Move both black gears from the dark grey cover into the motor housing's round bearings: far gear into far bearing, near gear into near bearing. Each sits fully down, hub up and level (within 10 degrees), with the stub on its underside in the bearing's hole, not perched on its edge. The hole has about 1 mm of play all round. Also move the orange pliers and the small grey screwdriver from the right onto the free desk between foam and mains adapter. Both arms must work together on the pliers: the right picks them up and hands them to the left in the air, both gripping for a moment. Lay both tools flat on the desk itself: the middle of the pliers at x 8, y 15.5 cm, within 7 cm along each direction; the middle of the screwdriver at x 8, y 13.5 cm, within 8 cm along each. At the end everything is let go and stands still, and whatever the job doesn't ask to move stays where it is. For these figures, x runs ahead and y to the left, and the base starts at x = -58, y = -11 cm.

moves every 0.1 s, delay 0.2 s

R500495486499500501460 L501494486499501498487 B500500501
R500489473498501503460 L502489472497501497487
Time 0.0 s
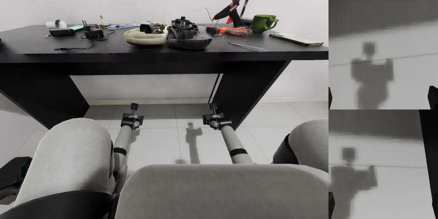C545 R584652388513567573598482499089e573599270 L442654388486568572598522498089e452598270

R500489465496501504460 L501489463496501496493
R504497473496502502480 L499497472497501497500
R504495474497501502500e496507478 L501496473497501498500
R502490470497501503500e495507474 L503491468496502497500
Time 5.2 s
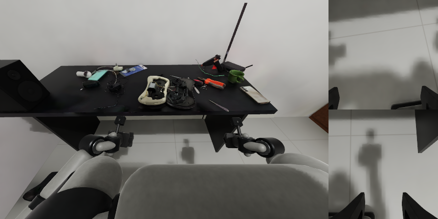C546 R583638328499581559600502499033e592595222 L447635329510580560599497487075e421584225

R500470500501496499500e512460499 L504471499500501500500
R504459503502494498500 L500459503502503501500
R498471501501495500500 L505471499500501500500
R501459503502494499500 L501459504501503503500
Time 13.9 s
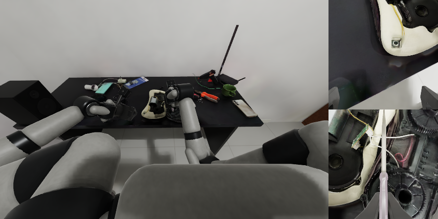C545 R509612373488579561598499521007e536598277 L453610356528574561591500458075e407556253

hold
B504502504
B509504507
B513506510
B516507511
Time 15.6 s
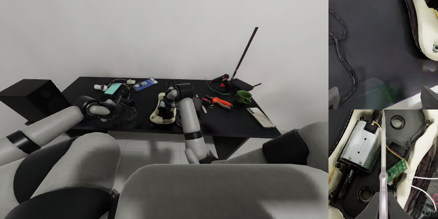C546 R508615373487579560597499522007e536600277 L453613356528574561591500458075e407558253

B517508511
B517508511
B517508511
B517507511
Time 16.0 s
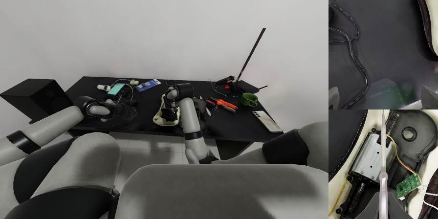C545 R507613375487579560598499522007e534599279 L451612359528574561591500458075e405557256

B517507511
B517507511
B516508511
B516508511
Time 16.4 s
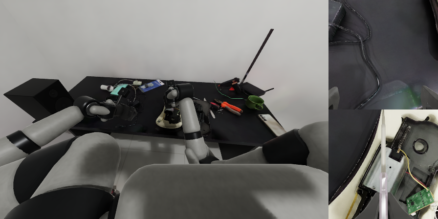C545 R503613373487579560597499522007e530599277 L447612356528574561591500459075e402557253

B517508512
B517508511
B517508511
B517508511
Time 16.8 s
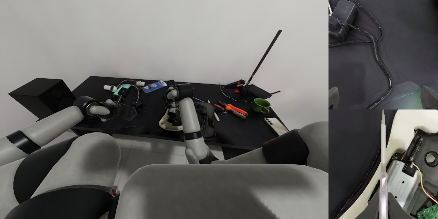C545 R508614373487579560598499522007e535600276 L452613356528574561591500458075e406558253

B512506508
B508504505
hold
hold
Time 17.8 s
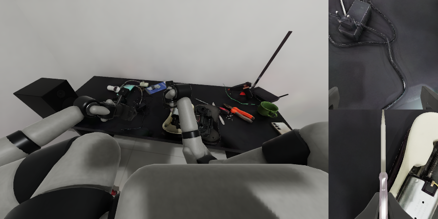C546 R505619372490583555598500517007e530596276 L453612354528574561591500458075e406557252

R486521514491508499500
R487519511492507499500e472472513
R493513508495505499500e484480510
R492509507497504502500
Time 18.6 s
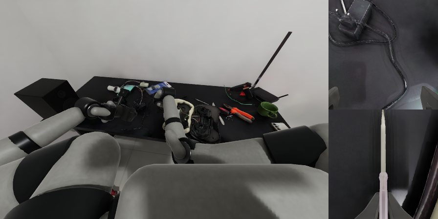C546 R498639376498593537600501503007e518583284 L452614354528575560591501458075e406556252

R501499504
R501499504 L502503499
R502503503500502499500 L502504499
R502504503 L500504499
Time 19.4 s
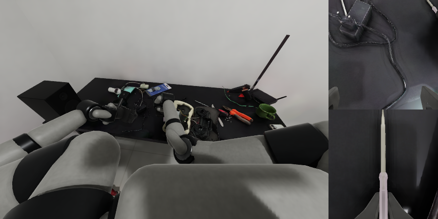C546 R494650376498593536600501502007e515587285 L449620354528574561591501458075e403562251

R503496504
R502496504
R501497503
R500498502
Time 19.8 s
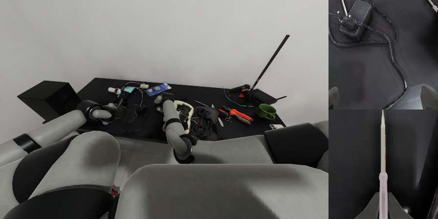C546 R495650377499593537600501502007e515587285 L449620354528574561591501458075e403562251

hold
hold
hold
R500499500500500500514
R500499500500500500513
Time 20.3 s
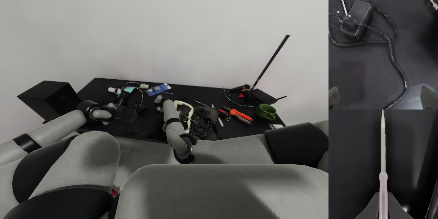C546 R495650377499593537600501501007e515586286 L449620354528574561591501458075e403562251

R500499500500500500509
hold
hold
hold
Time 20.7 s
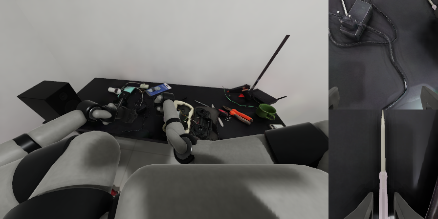C546 R495650377499593537600501501018e515587285 L449620354528574561591501458075e403562251

R501476500504499500500
R502454501508498500500
R512451498509494502500
R528464494508491501500
R536484490505491500500
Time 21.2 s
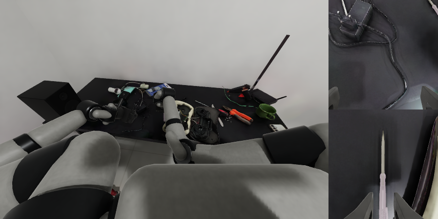C546 R496632379496588548600501506018e518591282 L449620354528574561591501458075e403562251

R534489492504491499500e535520492
R529484495505491500500e536515495
R532485497505493500540
R533493495503493500540
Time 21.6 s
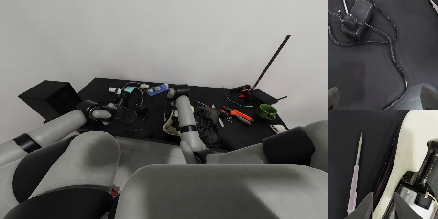C546 R512625376489583554598501518026e533600278 L449620354528574561591501458075e403562251

R535498494501494500540
R537500495501495500525
R536500495501495500513
R536502494500496500500
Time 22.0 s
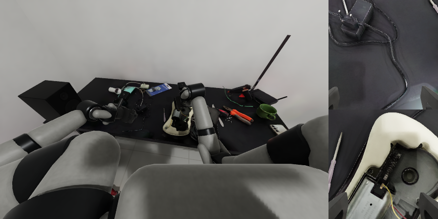C546 R524623375485581556597501525074e547603277 L449620354528574561591501458075e403562251

R523501496
R522500497500497500500
R525499496500495502500
R539500497501496500500
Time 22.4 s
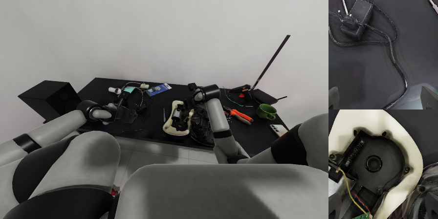C546 R535624373482581555596502529076e560603275 L449620354528574561591501458075e403562251

R524501497
R520501496500496500500
R524500496500495502500e533491491
R539501496500496500500
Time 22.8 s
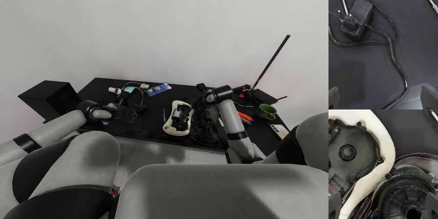C546 R546624373479580556594502533076e572602272 L449620354528574561591501458075e403562251

R527501497
R522502496500497500500
R523502495501495502500
R538502494501496500500
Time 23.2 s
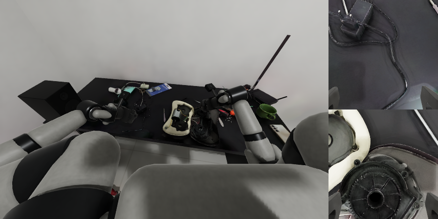C546 R558623372476579556593502537076e583598269 L449620354528574561591501458075e403562251

R522505493499497500500
R519506493498497501500
R525504494499495502500
R539505493499496500500e527484485
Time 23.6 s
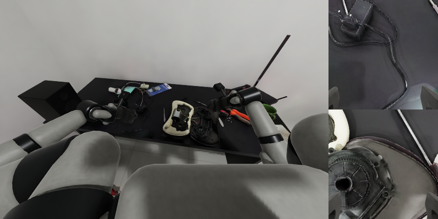C546 R571622372473578557591501542076e592594264 L449620354528574561591501458075e403562251

R523506493
R520507493498497501500
R526505494499496502500
R539506493499497500500
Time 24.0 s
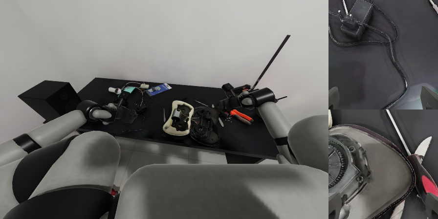C546 R581622371470577556589501545076e598590261 L449620354528574561591501458075e403562251

R522505493499497500500
R519507492499497501500
R525505493499495502500
R538506492499496501500
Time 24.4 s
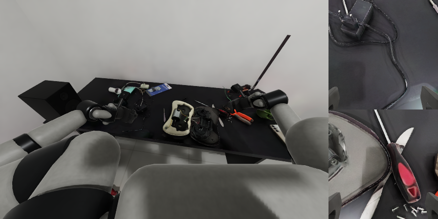C546 R592622370468576556587500549076e603586258 L449620354528574561591501458075e403562251

R523504494
R519506493498497501500
R525505493499495502500
R537506492499496501500
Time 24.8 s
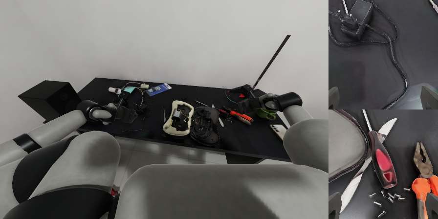C546 R604622369466575556585500552076e606583256 L449620354528574561591501458075e403562251

R523503494
R519503495499497501500
R526502495500495501500
R535503494499497500500
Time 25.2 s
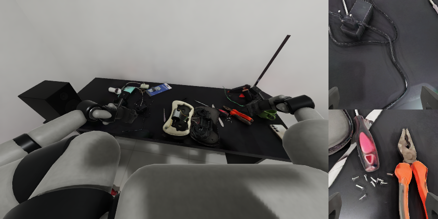C546 R615624367462575555583501556076e608580256 L449620354528574561591501458075e403562251

R522498497
R517498498500497500500
R516501497500496501500
R518503496
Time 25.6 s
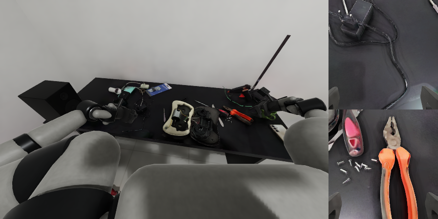C546 R626623366460574555581501558076e609577258 L449620354528574561591501458075e403562251

R510503496498497500500
R507502497498497500500
R507502497
R505503497
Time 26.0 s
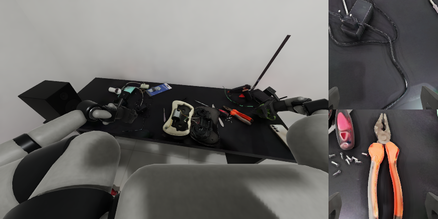C546 R633624366459573554580501559076e609575260 L449620354528574561591501458075e403562251

R505503496499498500500
R504503496499497500500
R505504496
R501503497
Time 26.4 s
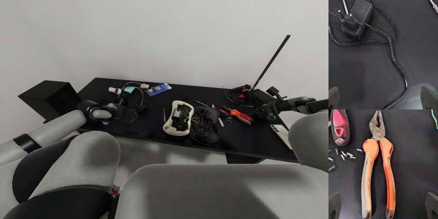C546 R636623365459573554580500560076e610574261 L449620354528574561591501458075e403562251

R499503498
R497504497
R497504497
R497504497
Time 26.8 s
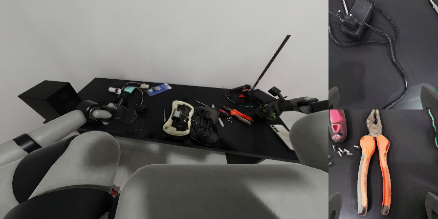C546 R638623365459573554580500560076e610573262 L449620354528574561591501458075e403562251

R497504497
R497503498
R498501499
hold
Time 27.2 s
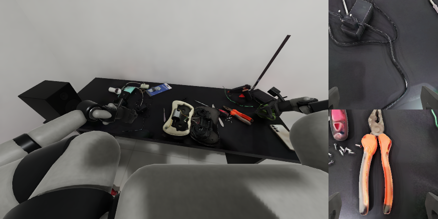C546 R637624365458574553579501561076e609574262 L449620354528574561591501458075e403562251

hold
R495515502
R489528506501500501500
R488527508
R491524509502502501500
R493519512503502500500
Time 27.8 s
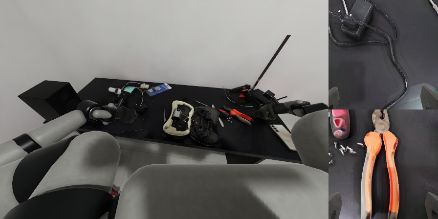C546 R633634365456574552578503562076e607576265 L449620354528574561591501458075e403562251

R494517511503502500500
R495509508
R498507506
R501507507
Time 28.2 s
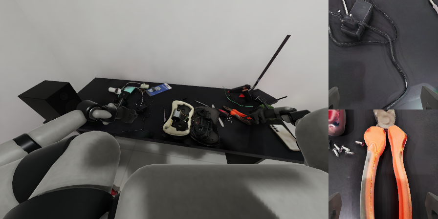C546 R629642368456572553579503561076e603579269 L449620354528574561591501458075e403562251

R501509506
R498506505
R499503505
R502502505
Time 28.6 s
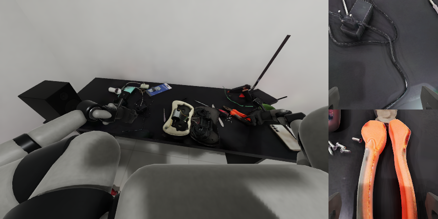C546 R629646368456572553579503561076e601579272 L449620354528574561591501458075e403562251

R501504505
R500505505
R500504505
R501501505
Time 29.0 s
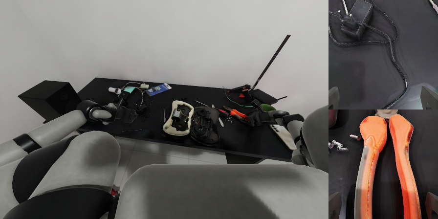C546 R629649369456572553579503561076e600578275 L449620354528574561591501458075e403562251

R501498505502501500460
R502497504502501500460
R501498502501501500460
R502497502501501499460
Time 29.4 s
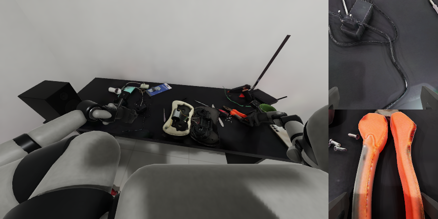C546 R629650369456572554579502562055e598578277 L449620354528574561591501458075e403562251

R502497502501501500460
R503496503501502500460
R503498501
R503499501
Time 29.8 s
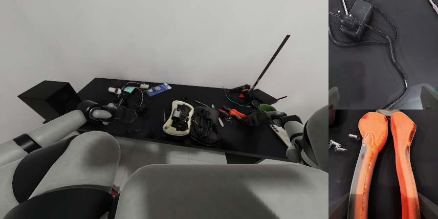C546 R628650370456572554579502562055e598578277 L449620354528574561591501458075e403562251

R502498502
R502498501
R503498501
hold
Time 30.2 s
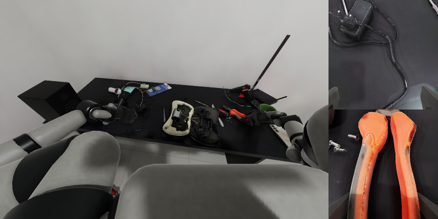C546 R629650370457572554579502561055e598578277 L449620354528574561591501458075e403562251

hold
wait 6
R498483500
R497468500500499500490
R498462498501497499490
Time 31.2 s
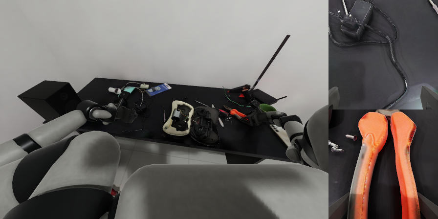C546 R628646370457572555580502560055e601578274 L449620354528574561591501458075e403562251

R491469496500495499490
R479474495499493500490
R472477495499491501490
R470478495499490501490 Le502506499
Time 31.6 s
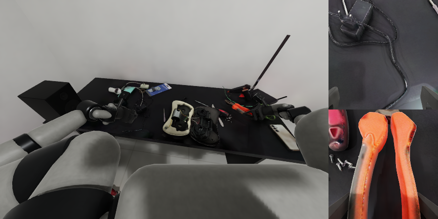C546 R625634370455572553577500564055e606577266 L449620354528574561591501458075e403562251

R472478495499491501490 Le502507498
R469477496499490501490
R479486497499493501490
R477489497499493501490 L507495502500505500500
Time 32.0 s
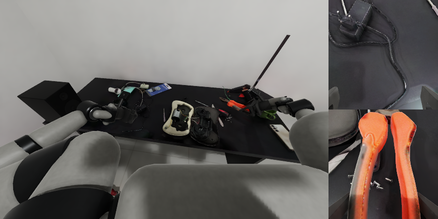C546 R613626370449572547568500573055e608576262 L449620354528574561591500458075e404563251

R468488496499491501490 L513493503500510500500
R459484496499489502490 L516490505501512500500
R459490495499489502490 L514490506501512500500
R460497494498490501490 L514492506500512500500
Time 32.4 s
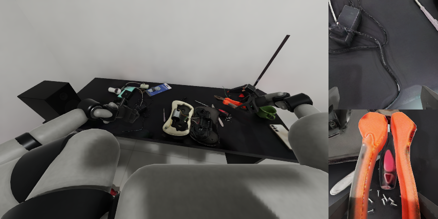C546 R603620370445572542560500580055e609575261 L454618355536573558585500447075e404562253

R458497495499489501490 L514490506501512500500
R473497496499493501490 L509492504501507499500
R475496497499493501490 L509494505500507499500
R468496498500492500490 L512495504500510500500
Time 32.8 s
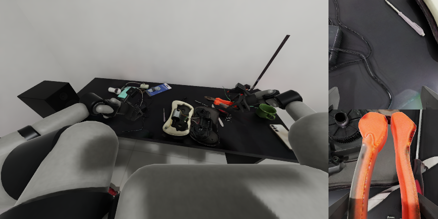C546 R590620368439572535551501586055e609574261 L459615356544573552576501435075e404560256

R457496497500489500490 L516490506501511499500
R469498498499493501490 L509491506501507499500
R473497498499493501490 L510494505501507499500
R468496498500492500490 L513495504500510500500e503496510
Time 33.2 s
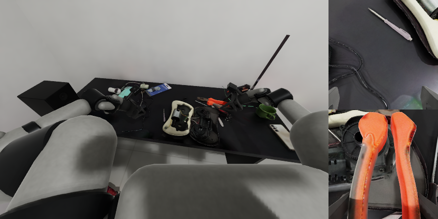C546 R578619368436572529543502591055e608575263 L464614357551573546566500425075e405560259

R457495497500489501490 L517491505500512499500e504496512
R468496497499492502490 L509489507502507499500
R472496497499493501490 L510490507502507499500
R467495498500492500490 L514494504501510500500
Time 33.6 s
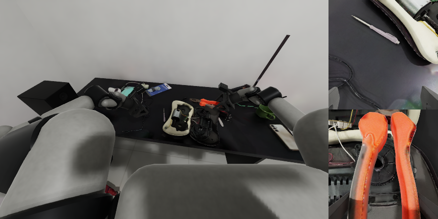C546 R566619367434571522533502594055e606575266 L468611359557573538556500417075e406560262

R457494497500489501490 L518492505501512499500
R468496496500492501490 L512490505501508499500
R472496497500493501490 L510492505501508499500
R467496498500492500490 L514493504501511499500
